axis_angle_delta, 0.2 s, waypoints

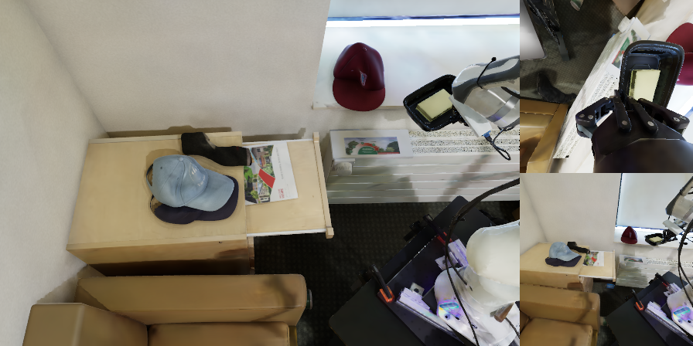R 355 -386 154, 25 -5 -97, 96 -15 26, 12. Camera 189 547 1196, 35 -29 -89, -64 -77 0

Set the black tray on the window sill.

position: -1.5 -3.9 0.4; rotation: 0.13 0.08 -0.99 8.2; gripper: 0.0
